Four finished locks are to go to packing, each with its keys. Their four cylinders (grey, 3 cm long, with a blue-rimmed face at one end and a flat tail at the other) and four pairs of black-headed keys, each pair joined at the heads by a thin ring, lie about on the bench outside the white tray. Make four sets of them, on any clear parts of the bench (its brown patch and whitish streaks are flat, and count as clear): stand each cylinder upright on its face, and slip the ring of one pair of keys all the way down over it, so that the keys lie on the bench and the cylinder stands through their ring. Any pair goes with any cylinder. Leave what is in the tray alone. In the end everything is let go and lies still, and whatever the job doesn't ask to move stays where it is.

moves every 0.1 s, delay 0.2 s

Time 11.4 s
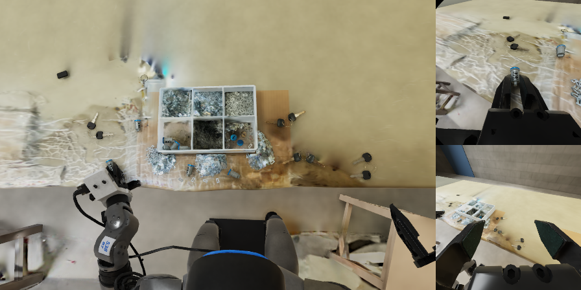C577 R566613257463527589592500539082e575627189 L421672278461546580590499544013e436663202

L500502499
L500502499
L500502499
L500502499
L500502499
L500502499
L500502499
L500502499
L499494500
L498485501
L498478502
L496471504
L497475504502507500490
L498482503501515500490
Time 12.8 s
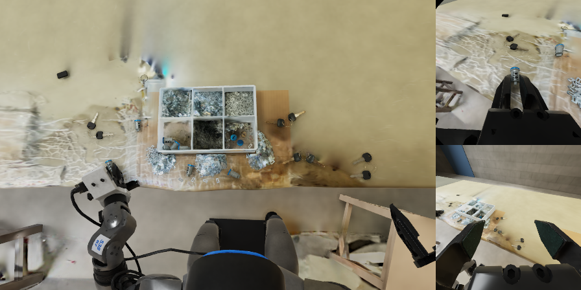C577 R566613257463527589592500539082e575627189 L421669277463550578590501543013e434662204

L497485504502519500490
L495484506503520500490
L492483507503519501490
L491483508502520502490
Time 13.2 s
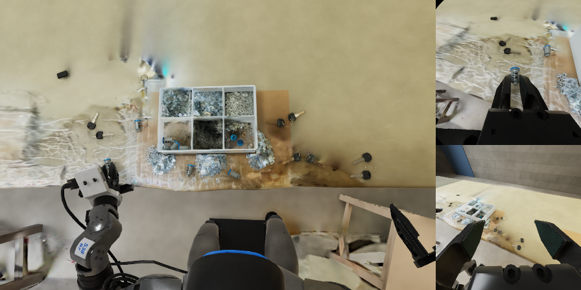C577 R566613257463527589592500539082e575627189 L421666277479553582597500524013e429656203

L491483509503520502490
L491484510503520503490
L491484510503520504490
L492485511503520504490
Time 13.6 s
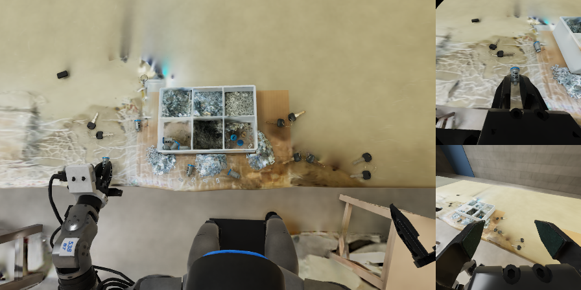C577 R566613257463527589592500539082e575627189 L420665278502556583600499498013e425648202

L492487510502521504490
L492487510502521505490
L491487510501521507490
L492488510500521508490
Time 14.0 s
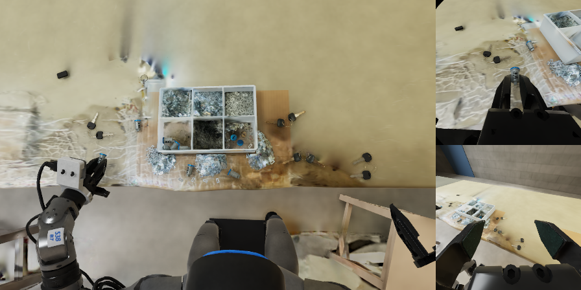C577 R566613257463527589592500539082e575627189 L418663280522558579596500473013e421640204

L491488510499521510490
L490489509498520511490
L489490509496518513490
L489492508495516514490
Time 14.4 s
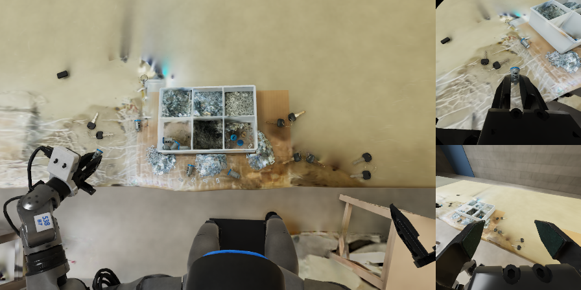C577 R566613257463527589592500539082e575627189 L416662283536564568587504450013e419633211

L488494507493513517490
L486496505491510518490
L484499502488507520490
L482504499486504521490
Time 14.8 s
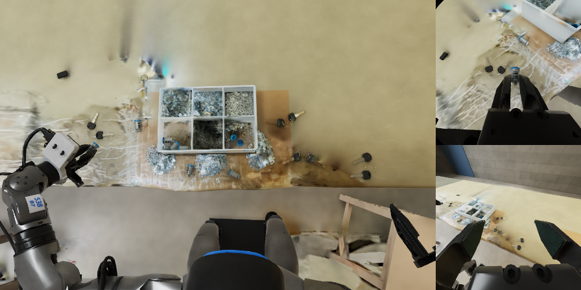C577 R566613257463527589592500539082e575627189 L414659287538573556574513434013e420626220

L480506497484502521490
L480501499486502521490
L480498499486503521490
L480497498486503521490
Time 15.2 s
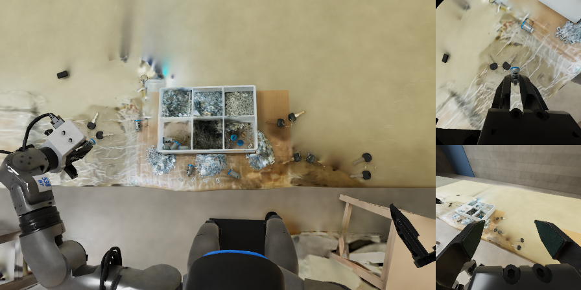C577 R566613257463527589592500539082e575627189 L411660288524587542565517426013e421626229

L481495499487505520490
L482496498487506519490
L483496499487508518490
L484496499487510517490
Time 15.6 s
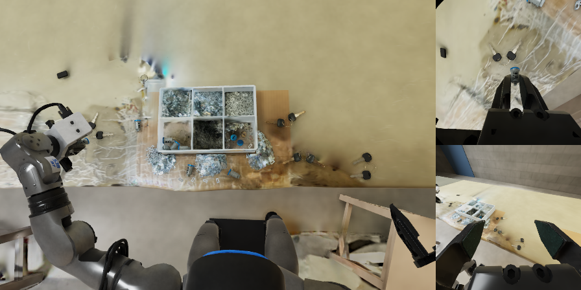C577 R566613257463527589592500539082e575627189 L407660289506597526557518420013e424627237

L484496499487511517490
L484497498488512516490
L486498498489513516490
L487499499489514515490
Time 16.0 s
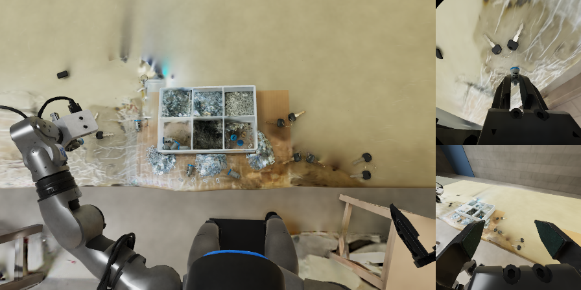C577 R566613257463527589592500539082e575627189 L403661289489599510544514411013e428626244

L489499502490515515490e506493506
L489499502491516514490
L490501501492516514490
L492501502493517513490
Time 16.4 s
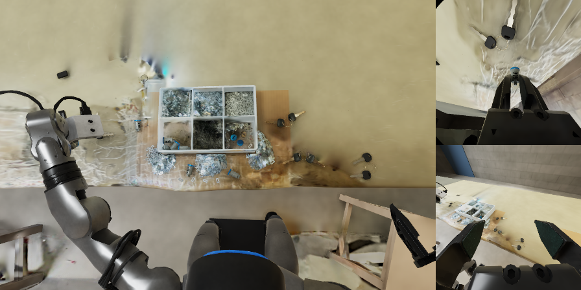C577 R566613257463527589592500539082e575627189 L399662289471596499526507404013e431625247

L495499503493518514490
L495498503494517515490
L496501503497512510490
L497502504500506505490
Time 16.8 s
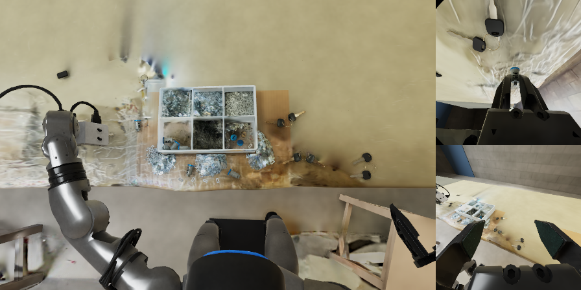C577 R566613257463527589592500539082e575627189 L396665289456590496507499400013e430626246

L496502504
L497498504
L497498503
L496499502
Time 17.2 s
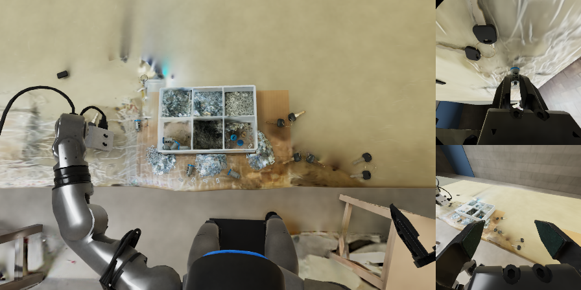C577 R566613257463527589592500539082e575627189 L396668289451587497499497400013e429628245

L497500503
L498500503
L499502503
L500502502
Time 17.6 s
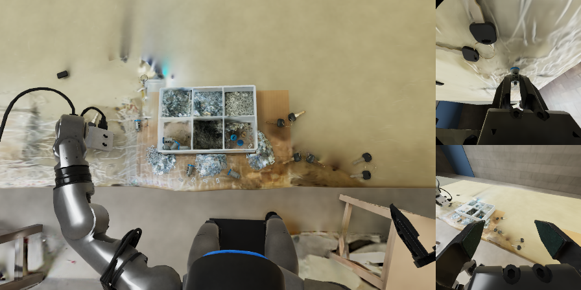C577 R566613257463527589592500539082e575627189 L395669289450587498500497400013e430628245

L500502502
hold
Le500495500
Le500496500
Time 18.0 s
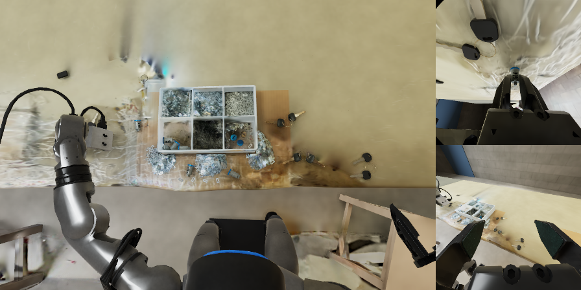C577 R566613257463527589592500539082e575627189 L394669290450586498501499400013e430628246

L502502500
L502501500
L502501501
L501501500
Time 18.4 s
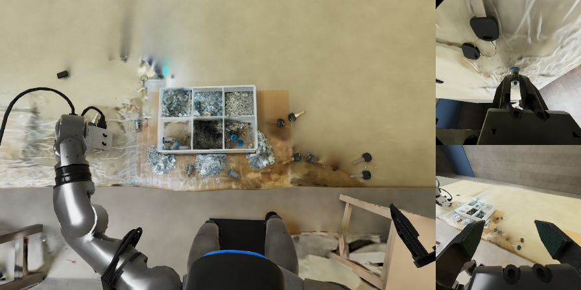C577 R566613257463527589592500539082e575627189 L394669290449586499501499400013e430627246

hold
L501501500500502498526
L501500500500502498526
L500496501500501499518
L499491503
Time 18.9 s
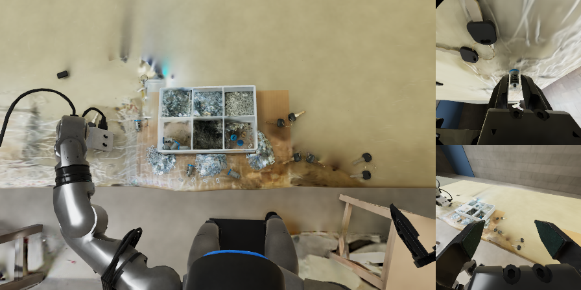C577 R566613257463527589592500539082e575627189 L394671289450586498499497400028e430627246

L499484502
L500477502
L500470502
L498467500
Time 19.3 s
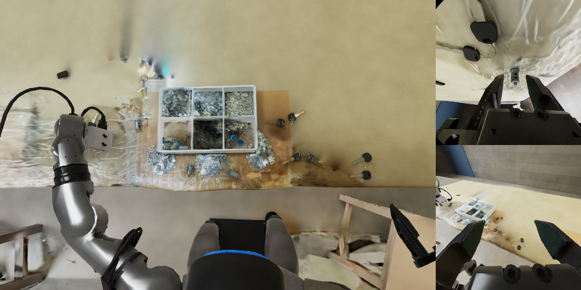C577 R566613257463527589592500539082e575627189 L395669290451587499498498400038e430626246

L497466499
L497466498
L498478498
L499490499
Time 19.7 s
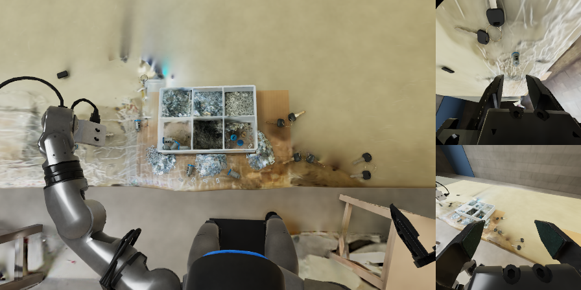C577 R566613257463527589592500539082e575627189 L395658291451587499499499400038e431622247

L499496500
L499496501
L500496501
L500495502
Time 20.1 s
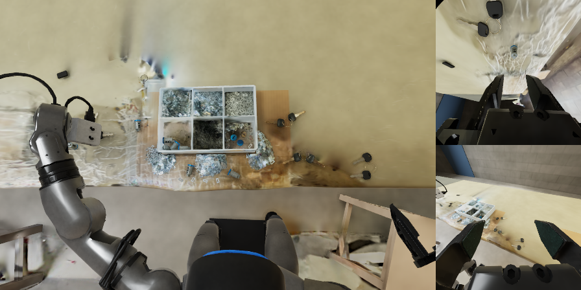C577 R566613257463527589592500539082e575627189 L395655290451587498499498400038e432620247

L500496501
L500497500
L500499500
hold
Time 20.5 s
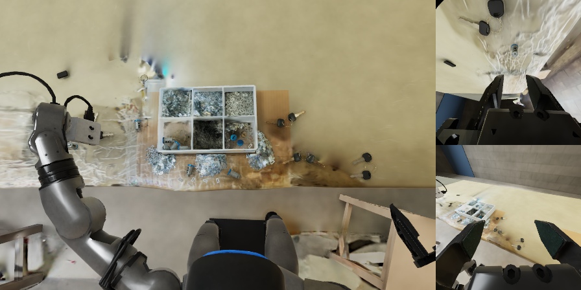C577 R566613257463527589592500539082e575627189 L395654290450587499499498400038e432620247

hold
L501501502502500499500e500500499
L504502507505500497500e499501499
L508503514511499493500e499502500
L514505523517498489500e500503500
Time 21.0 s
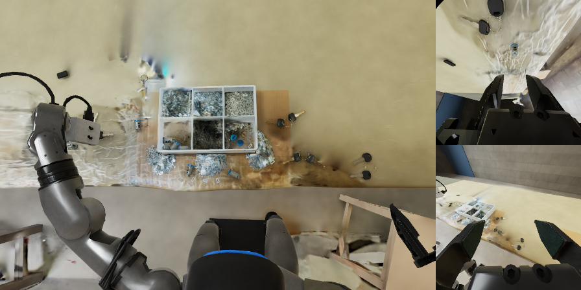C577 R566613257463527589592500539082e575627189 L394654290451587500499499400038e431620247

L519504531523497485500e499503500
L522501537528495482500e499504500
L523497541532493480500e499505500
L522492542534490478500e499505500
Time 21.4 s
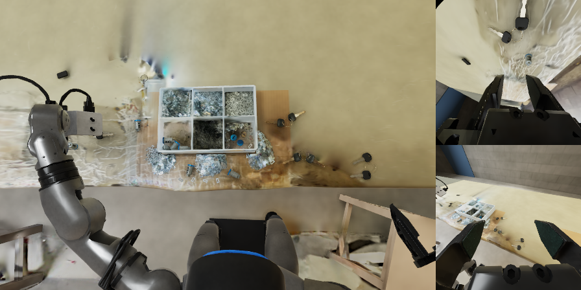C577 R566613257463527589592500539082e575627189 L398655298462591517504520402038e431621247

L519487541536486475500e499505500
L514483538536483473500e499506500
L509481533535479472500e499506499
L503481527532476472500e498506499
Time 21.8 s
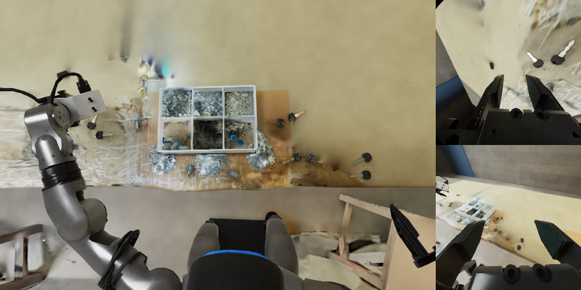C577 R566613257463527589592500539082e575627189 L405653311480585549527553419038e431623246

L497484519529473471500e498506498
L491490511524471470500e498507498
L489497503519470470500e498507497
L488505496514470471500e497506497
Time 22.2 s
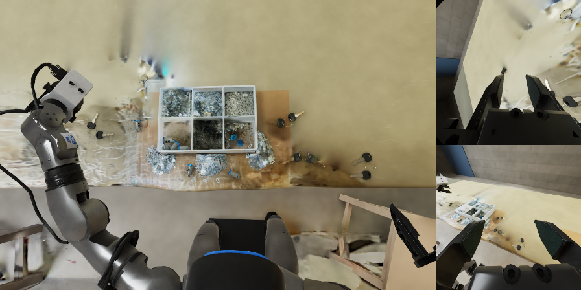C577 R566613257463527589592500539082e575627189 L404648320486567573566561456038e430625246

L492513491509472472500e497506496
L496518486504474474500e497506496
L499521482499476475500e498505496
L504523480496479477500e498505497
